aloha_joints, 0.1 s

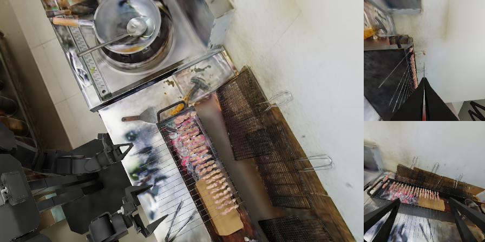R joints -91 55 83 -137 -35 -65 80, 428 -226 534, 94 -2 -33, 8 -95 29, 99. L joints -4 13 -35 120 70 31 25, 391 0 320, 100 2 6, -6 -4 100, 1. Camera 561 -148 1289, 7 15 -99, 89 -45 -1
[-0.072, 0.227, -0.611, 2.099, 1.221, 0.545, 0.440, 0.01, -1.588, 0.952, 1.445, -2.397, -0.604, -1.133, 1.405, 0.99]

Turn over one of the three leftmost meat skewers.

[-0.071, 0.165, -0.644, 2.030, 1.305, 0.527, 0.535, 0.00, -1.588, 0.952, 1.445, -2.397, -0.604, -1.133, 1.405, 0.99]
